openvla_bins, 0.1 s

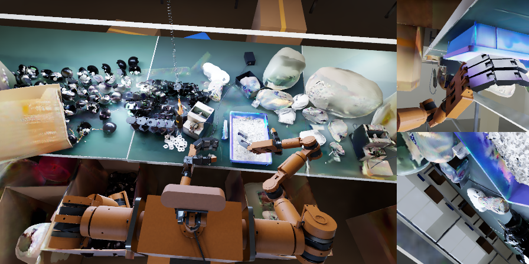R 398 -10 1341, 28 -87 40, 95 31 0, 114, tips -130 -30 147, -227 -162 110, -205 -195 105, -175 -220 94. L 89 139 1232, 95 18 -27, 29 -9 95, 111, tips -132 43 140, -203 167 113, -179 197 109, -150 222 99. Camera 1269, 2 -52 -86

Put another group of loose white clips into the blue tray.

129 129 129 127 125 129 254 128 128 128 128 128 128 128 128 128 128 128 128 129 128 128 128 128 129 233 128 128 128 128 128 128 128 128 128 128 128 128
